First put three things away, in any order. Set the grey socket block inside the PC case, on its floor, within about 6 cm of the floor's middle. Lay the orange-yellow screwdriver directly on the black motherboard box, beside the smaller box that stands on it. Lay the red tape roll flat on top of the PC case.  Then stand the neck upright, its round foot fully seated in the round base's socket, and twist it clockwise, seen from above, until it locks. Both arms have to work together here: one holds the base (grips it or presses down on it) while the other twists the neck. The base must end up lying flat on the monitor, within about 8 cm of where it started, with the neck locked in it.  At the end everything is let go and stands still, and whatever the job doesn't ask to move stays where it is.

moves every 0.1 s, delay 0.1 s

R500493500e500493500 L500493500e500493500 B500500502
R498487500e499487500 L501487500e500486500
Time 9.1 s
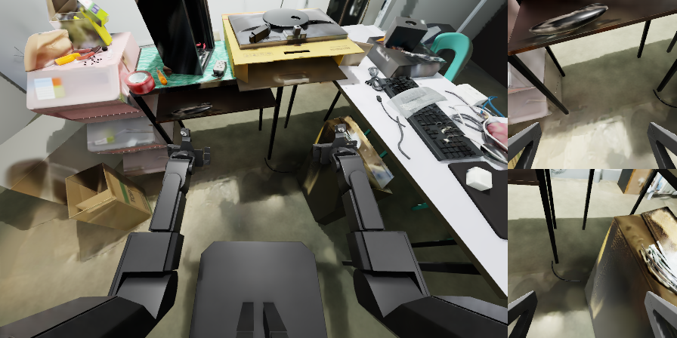C561 R574628354507553585599484501099e582606236 L440633352491554583599514502099e435607235

R498480500e499480500 L501480500e500480500
R498474500e499474501 L501475500e500474500
R498470500e499470500 L500471499e500470499
R499466500e499466500 L500467499e500466499
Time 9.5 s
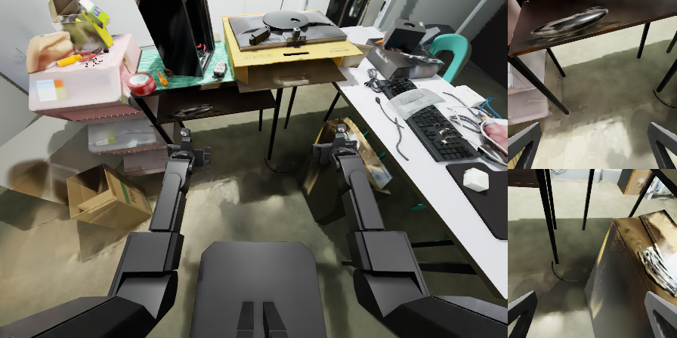C561 R574629354507553584599484501099e582607236 L440633352491554583599514502099e435607235

R499462501e499462500 L500462500e500462500
R499458502e499458500 L501458501e500458500
R499458502e499454500 L501458501e501454500
R498457501e498451499 L500459501e501450500
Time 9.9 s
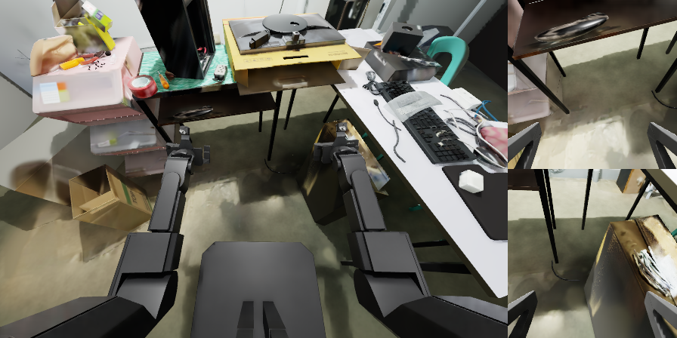C561 R575627353508554584599484501099e582606236 L440631352490555583599514502099e435607235

R497457501e496447499 L499459501e501446499
R497457501e495444498 L499459501e501442499
R497458502e495440498 L500459501e502439499
R497457502e494436498 L500459500e504435498
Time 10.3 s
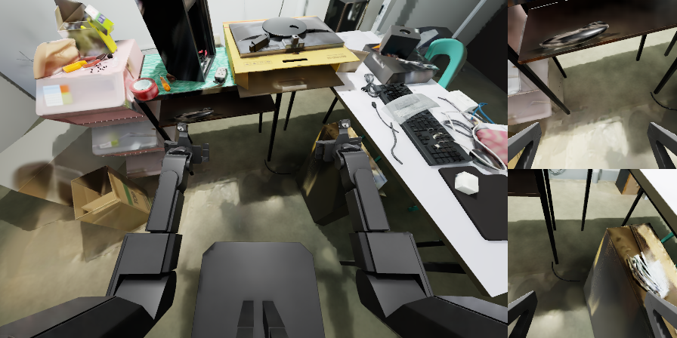C561 R575623353508554583599484500099e583606236 L440627351490555583599513502099e434607235

R497463503e492439498 L499465501e505439498
R497461503e491436498 L499464501e506435498
R497467503e490439498 L499471501e506438498
R497470503e490442498 L499473501e506441498
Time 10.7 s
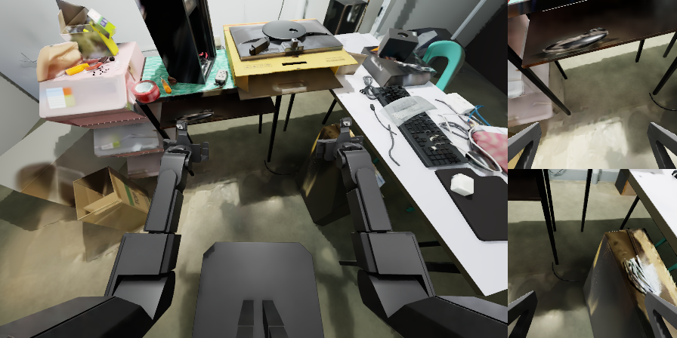C561 R575621352508554583599484501099e584606236 L441625351491555583599513502099e433607235

R497467503e490438498 L499471501e507437498
R498472502e490441498 L499473500e507440498
R498467503e490437498 L499469500e507436498
R498470502e490440498 L499473500e507439498
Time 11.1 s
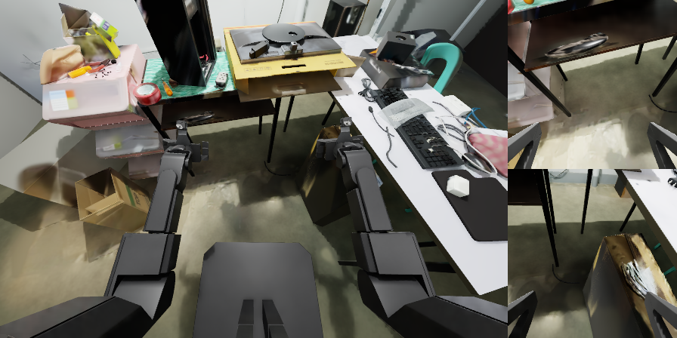C561 R575621352508554584599484501099e584606236 L441625351491555583599513502099e433607235

R497473503e490443498 L499475501e507442498
R498469503e490439498 L499472501e507438498
R498472502e490442498 L499475500e507441498
R498467502e490438498 L499470500e507437498
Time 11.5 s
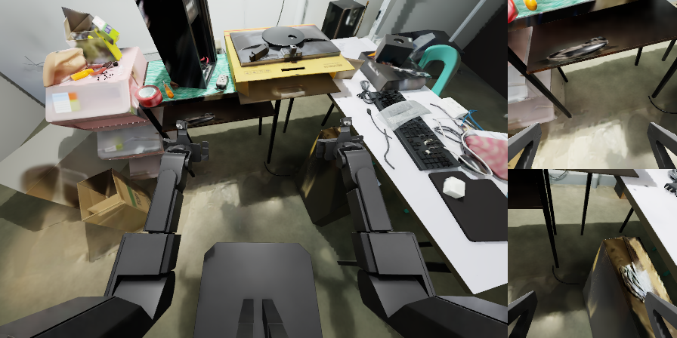C561 R575621353508553584599484501099e584606236 L441625351491554583599513502099e433607235

R498471502e490441498 L499473500e507440498
R498467503e490437498 L499469501e507436498
R498470502e490440498 L499473500e507439498
R497466503e490436498 L499468501e507435498
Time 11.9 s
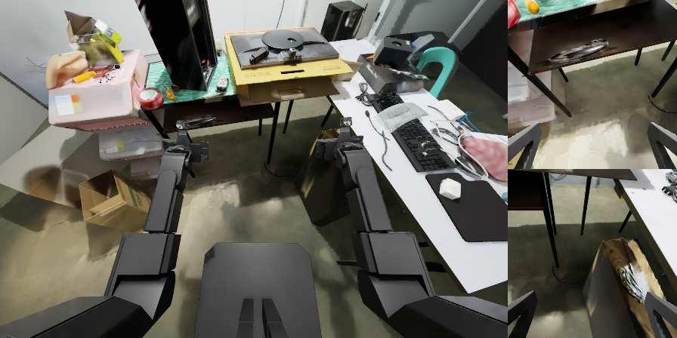C561 R575621352508554584599484501099e584606236 L441625351491555583599513502099e433607235

R498469503e490439498 L499472500e507438498
R497471503e490442498 L499474501e507441498
R498468503e490438498 L499470501e507437498
R498471502e490441498 L499474500e507440498
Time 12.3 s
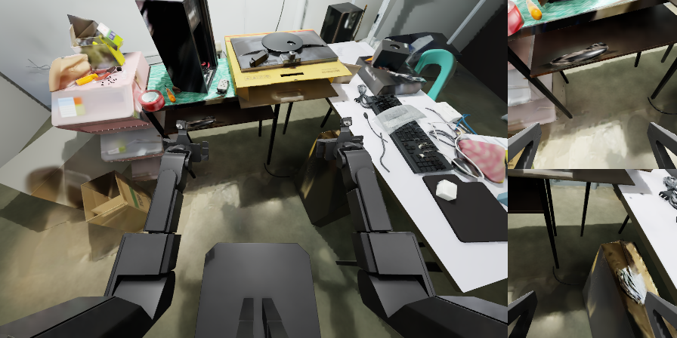C561 R575621353508554584599484501099e584606236 L441625351491555583599513502099e433607235

R498467503e490437498 L499469501e507436498
R498470502e490440498 L499473500e507439498
R497466503e490436498 L499468501e507435498
R498469503e490439498 L499472500e507438498
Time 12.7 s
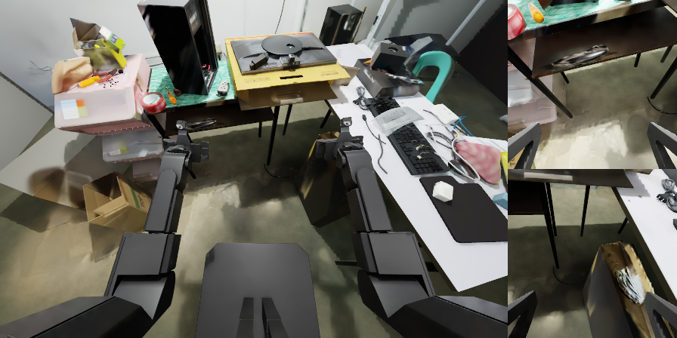C561 R575621352508554584599484501099e584606236 L441625351491555583599513502099e433607235

R497471503e490442498 L499474501e507441498
R498467503e490438498 L499471501e507437498
R498471502e490441498 L499474500e507440498
R498469503e490439498 L499471500e507438498
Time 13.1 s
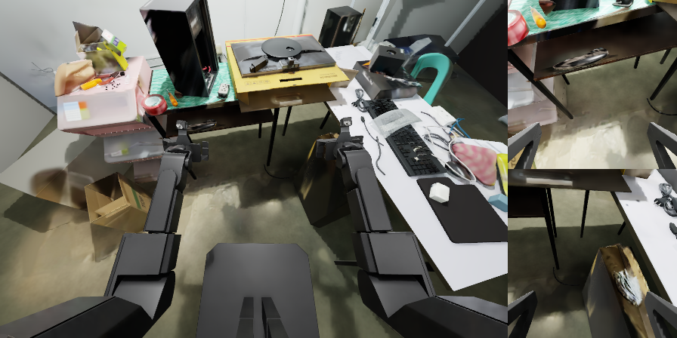C561 R575621352508554584599484500099e584606236 L441625351491555583599513502099e433607235

R498472503e490442498 L499475500e507441498
R498475503e490445498 L499478500e507444498
R498478502e490448498 L499481500e507447498
R498480502e490451498 L499484499e507450498
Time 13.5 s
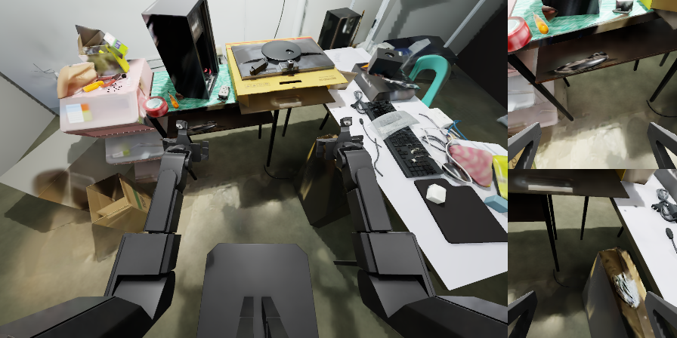C561 R575620353508552585599484501099e584606236 L441625352491553584599513502099e433607235

R499484501e491454498 L498486499e506453498
R498486500e491457498 L498485499e506456498
R498484500e491460498 L499485499e506459499
R498484500e492463498 L500484500e506462499
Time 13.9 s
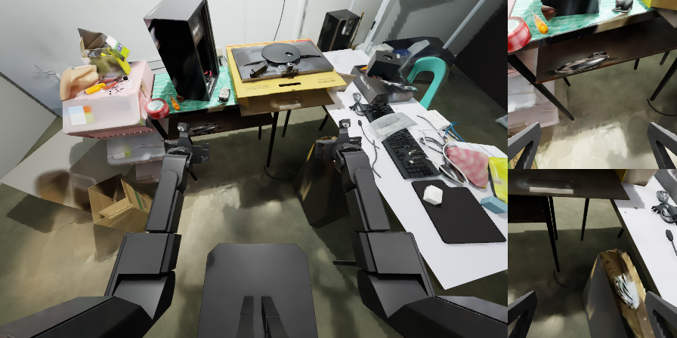C561 R574623353507553585599484501099e584606236 L440628352491554584599514501099e433607235

R501484500e494465498 L500484500e506465499
R502484500e495468498 L501484500e506467499
R501484499e496470498 L501484500e505470499
R499484499e497473498 L500484500e504473499
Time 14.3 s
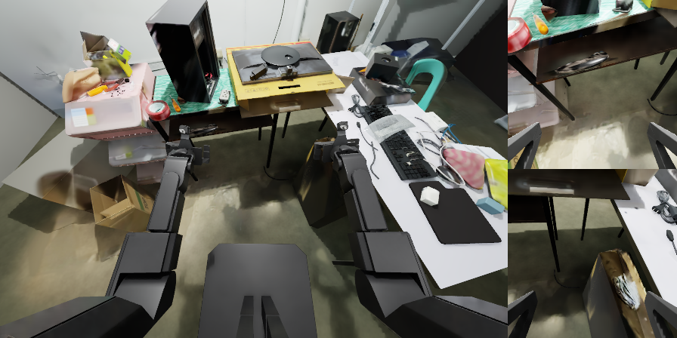C561 R574626353507553585599484501099e582606236 L440631352491554584599514501099e434607235

R500484500e498476499 L500484500e502476499
R500484500e498479500 L500483500e502478500
R500484500e499481500 L501484500e501481500
R500486500e499484500 L501486500e501484500
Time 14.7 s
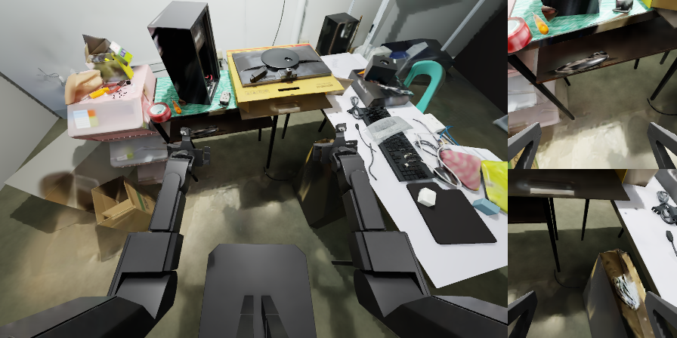C561 R574628354507553584599485501099e582607236 L440633352491555583599514501099e435607235

R500488500e499487500 L501489500e501487500
R500492500e499490500 L500492501e501490500
R500494501 L501495501
R500496501 L500497501
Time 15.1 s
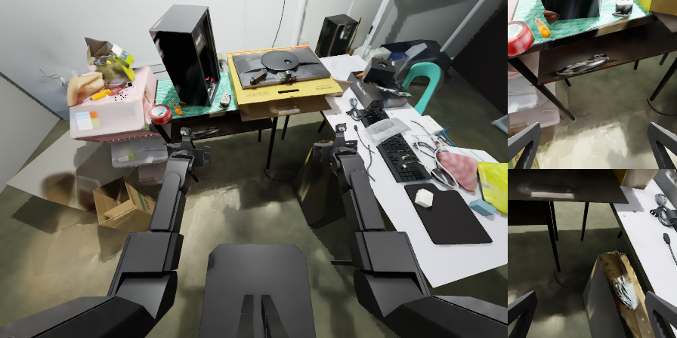C561 R574628353507553584599485501099e582607236 L440633352491555583599514501099e435607235

R500498500
R500498500 L500498501
R500497501 L500498501
R500498501 L500498501
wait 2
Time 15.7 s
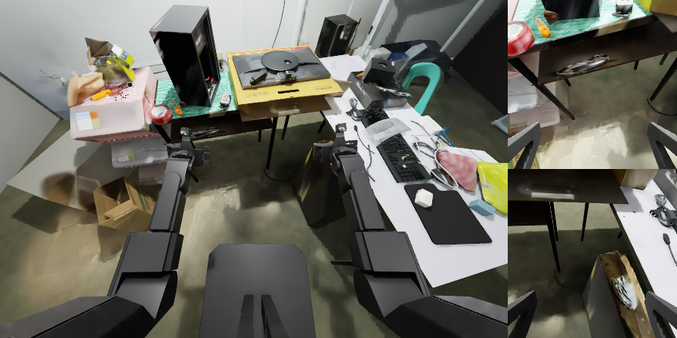C561 R574628354507553585599485501099e582607236 L440633352491555583599514502099e435607235

hold
R494500496 L505500497499504500500
R488502493499499501500 L510500494497508501500
R469507482497497502486 L517501488495516503491
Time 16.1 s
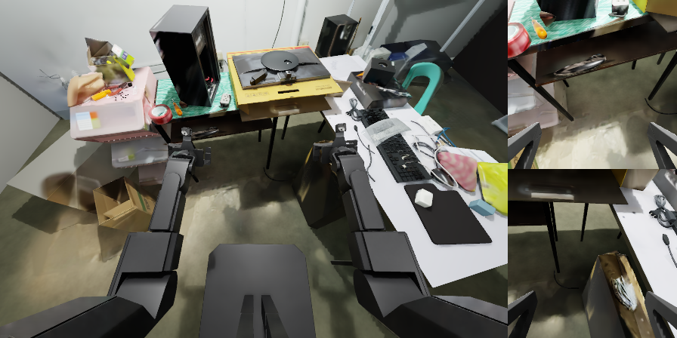C561 R574628353508553585599484501099e581607235 L442633352494555583599514498099e433607234

R456508473496496502486 L523500482493524504491
R440510466495494504481 L524502478491527506487
R435509465495493504488 L526500479492527506492
R436507465496494504481 L530500480492528505488
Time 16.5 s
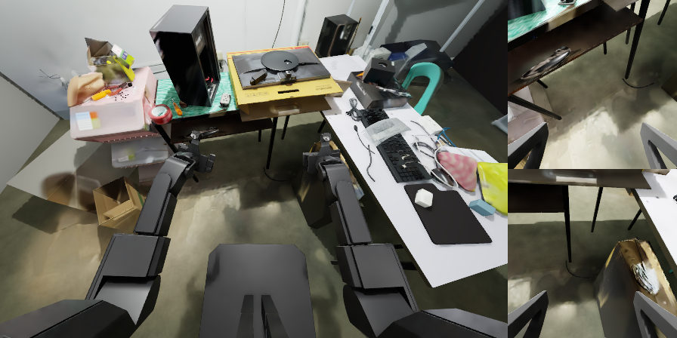C561 R558633343503559581599487506075e574609229 L453635345518565574592514465084e425604234

R437508465496494504488 L529499481492528505493
R441508467495494504484 L527497484493528506488
R446506469495495503490 L526496487493528505492
R462502478498496502491e495499492 L526500484492528505488
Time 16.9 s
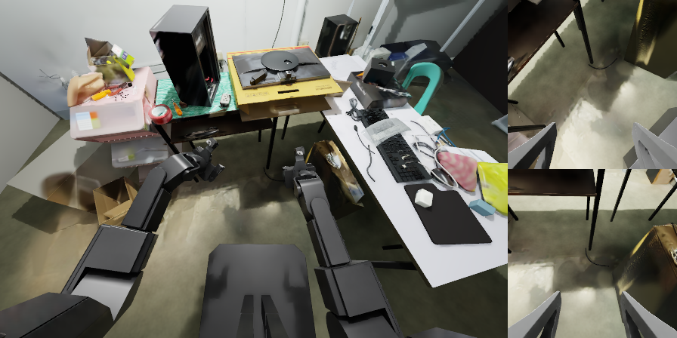C561 R536637331495565576599492513052e564610221 L467635335542574552569511429068e416600240

R471501485499497503500e504499498 L523505483491527506493
R487500493500497501500 L522507483490526506489
R497500496 L521507485491525506493
R499500496 L513506490494518504493
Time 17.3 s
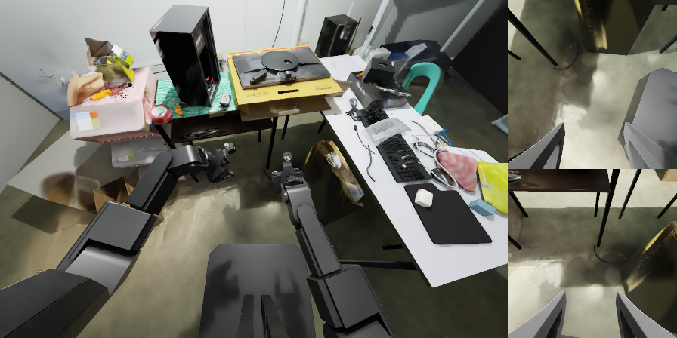C561 R527638327492565575599494515045e562610219 L480635327554581523535504406053e414595252

R498500496e513499504 L507506493495511503500
R498500496e513499504 L502505494496505502500
R498499498 L499504499
R498497500 L498502500
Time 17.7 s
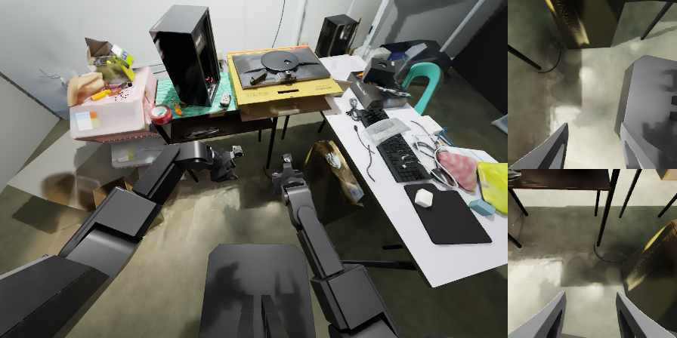C561 R527639326492566575599494516045e564610219 L483636325554583512522500402048e414593259

R498497501 L498502500
R499498500
R498499499
hold
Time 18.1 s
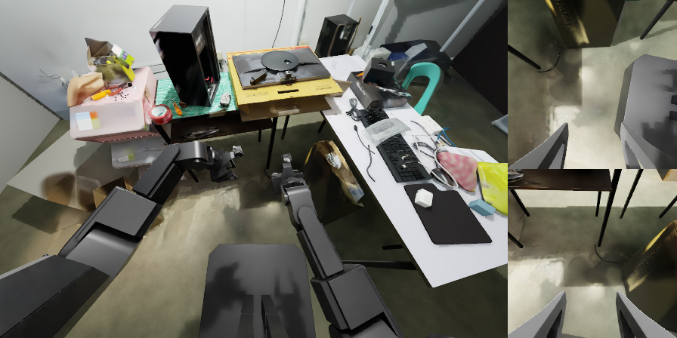C561 R527638326491566575599495516045e565610220 L484637325554584511521500402048e414593259

hold
hold
hold
B505502501
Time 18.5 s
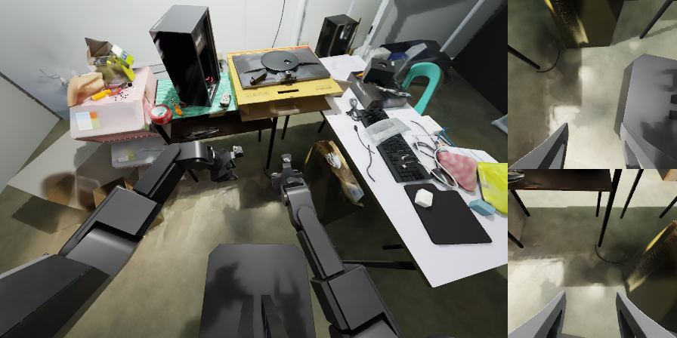C561 R527638325491566575599495516045e565610220 L484637325553584511521499402048e414593259

B509504503
B514506505
B517507505
B519508507
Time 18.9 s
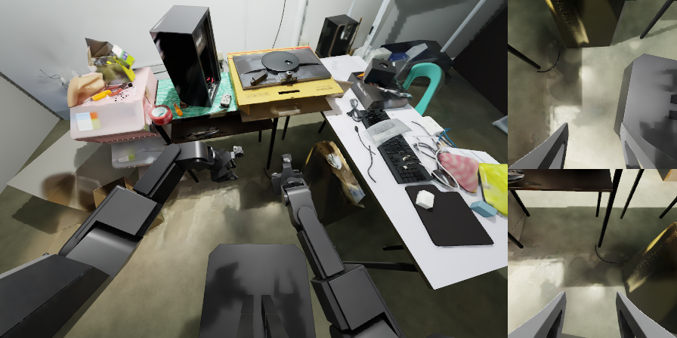C561 R527638325491566575598494516045e565610220 L484637325553584511521499402048e414593259

B519508507
B519508507
B519508506
B519508506
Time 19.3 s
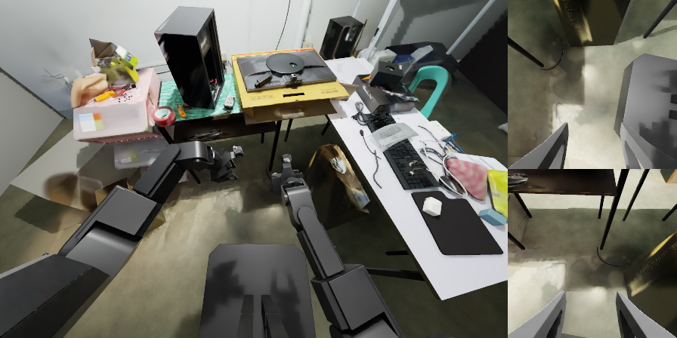C561 R527638325491566575598494516045e565610220 L484637325553584511521499402048e414593259

B519508506
B519508506
B519508507
B519508507
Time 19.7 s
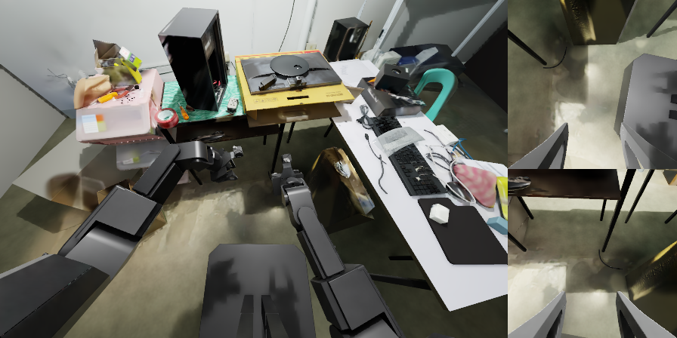C561 R527638325491566575598494516045e565610220 L483637325553584511521499402048e414593259

B519508506
B519508506
B519508506
B519508506
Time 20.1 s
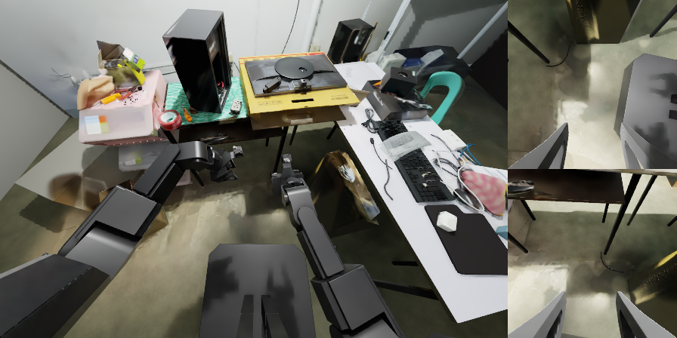C561 R527638325491566575598494516045e565610220 L483637325553584511521499402048e414593259

B519508507
B519508507
B519508507
B519508507
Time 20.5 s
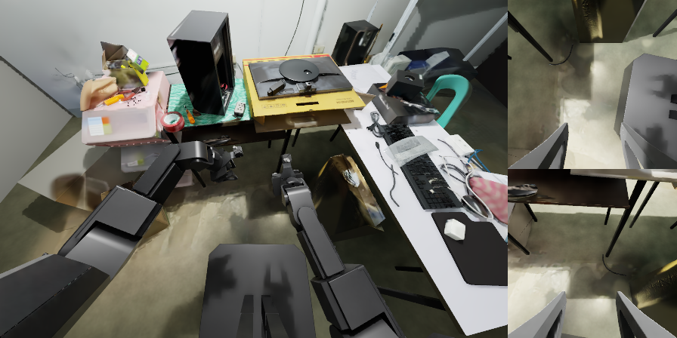C561 R527638325491566575598494516045e565610220 L483637325553584511521499402048e414593259

B519508506
B519508506
B519508506
B519508506
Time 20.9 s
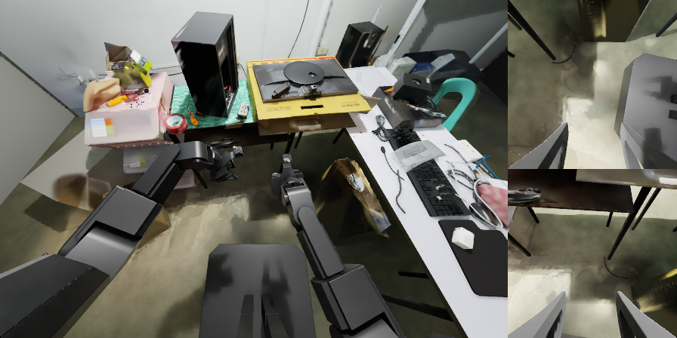C561 R527638325491566575598494516045e565610220 L483637325553584511521499402048e414593259

B519508507
B519508507
B519508507
B519508506
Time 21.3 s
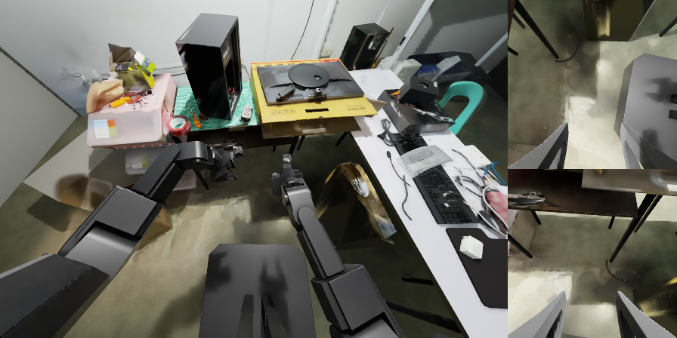C561 R527638325491566575598494516045e565610220 L483637325553584511521499402048e414593259

B519508506
B519508506
B519508506
B519508506
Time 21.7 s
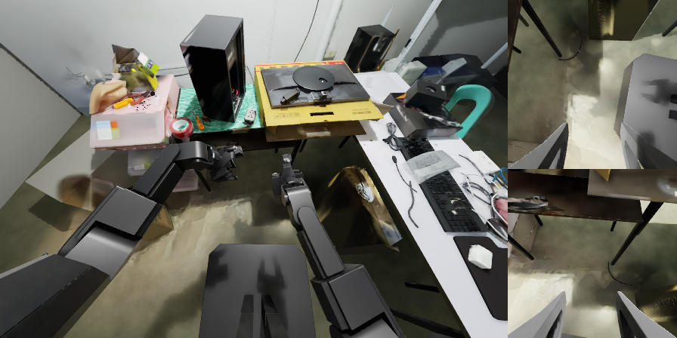C561 R527638325491566575598494516045e565610220 L483637325553584511521499402048e414593259

B519508507
B519508507
B519508507
B519508507
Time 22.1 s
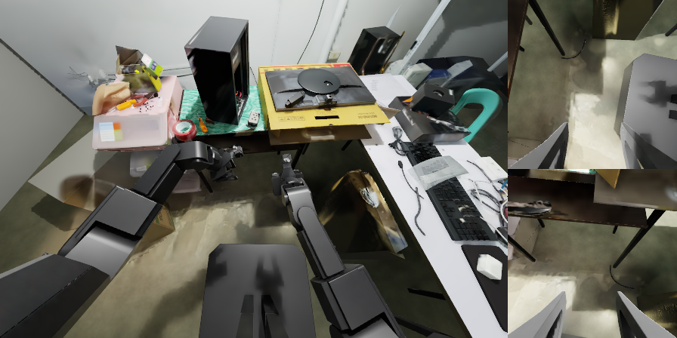C561 R527638325491566575598494516045e565610220 L483637325553584511521499402048e414593259

B519508506
B519508506
B519508506
B519508506
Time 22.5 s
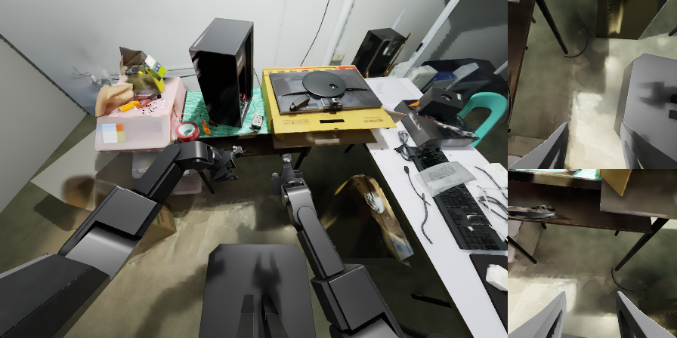C561 R527638325491566575598494516045e565610220 L483637325553584511521499402048e414593259

B519507507
B519507507
B518507507
B518508506
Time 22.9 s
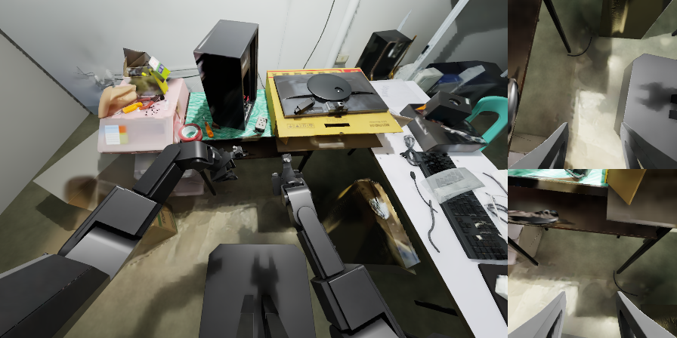C561 R527638325491566575598494516045e565610220 L483637325553584511521499402048e414593259

B518508506
B519508506
B519508506
B519508507
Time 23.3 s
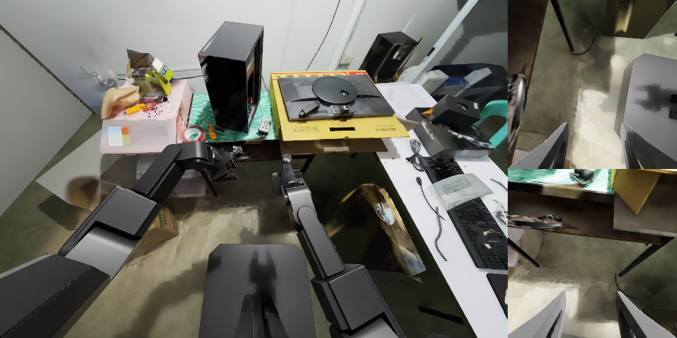C561 R527638325491566575598494516045e565610220 L483637325553584511521499402048e414593259

B519508507
B519508507
B519508506
B519508506
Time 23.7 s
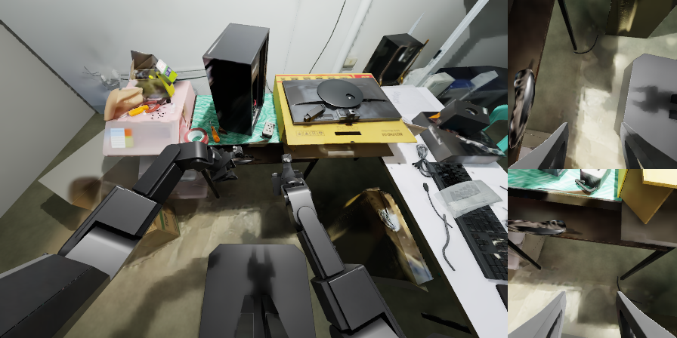C561 R527638325491566575598494516045e565610220 L483637325553584511521499402048e414593259

B519508506
B519508506
B519508507
B519508507
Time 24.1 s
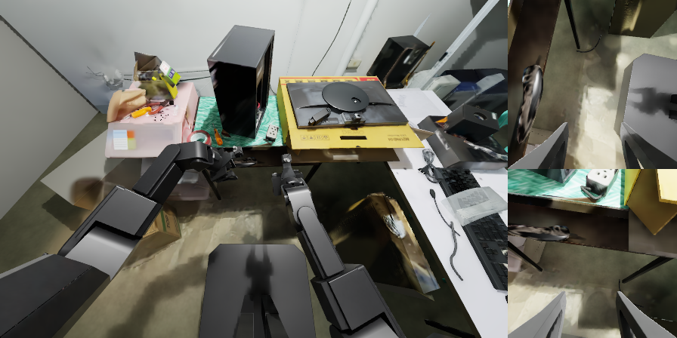C561 R527638325491566575598494516045e565610220 L483637325553584511521499402048e414593259

B519508507
B519507506
B519507506
B519507506
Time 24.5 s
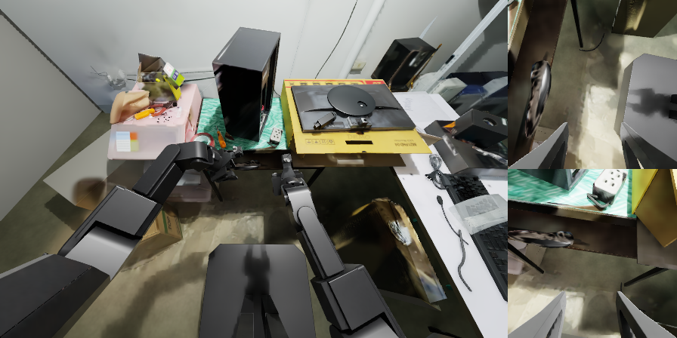C561 R527638325491566575598494516045e565610220 L483637325553584511521499402048e414593259

B519508506
B519508507
B519508507
B519508507
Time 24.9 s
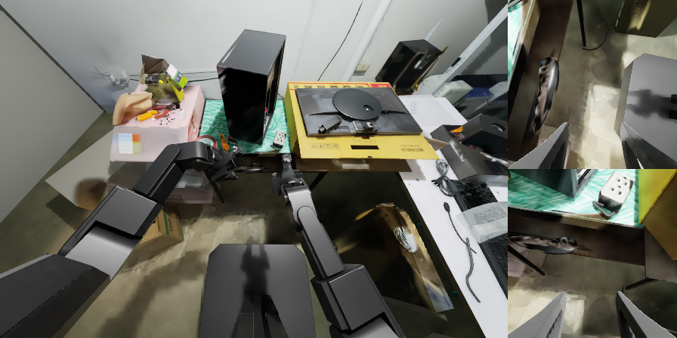C561 R527638325491566575598494516045e565610220 L483637325553584511521499402048e414593259

B519508506
B519508506
B519508506
B519508507
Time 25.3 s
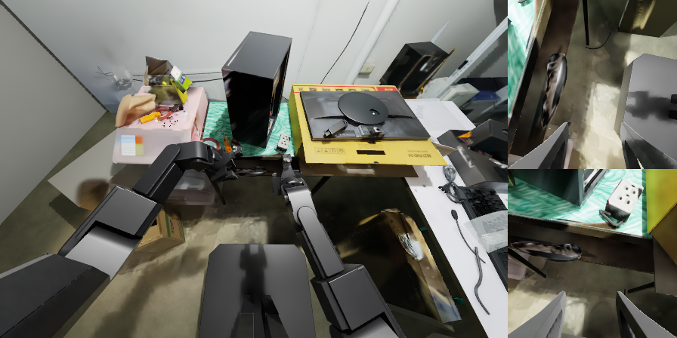C561 R527638325491566575598494516045e565610220 L483637325553584511521499402048e414593259

B519508507
B519507506
B519507506
B519507506
